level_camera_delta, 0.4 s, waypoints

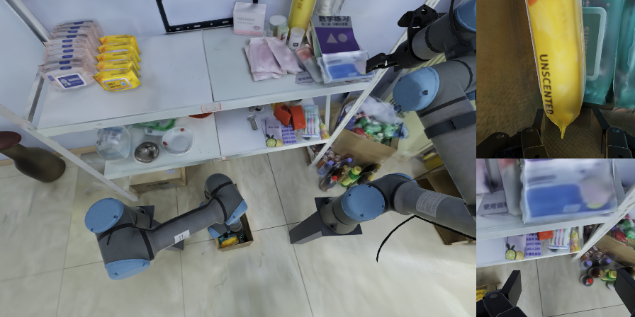R 463 511 581, -1 87 49, 100 -1 4, 87. L 11 1567 193, 15 96 -24, -26 27 93, 46. Camera 1691, 0 89 45, 100 0 0

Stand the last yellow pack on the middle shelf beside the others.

R500500500500500500501 L433497493511476513499
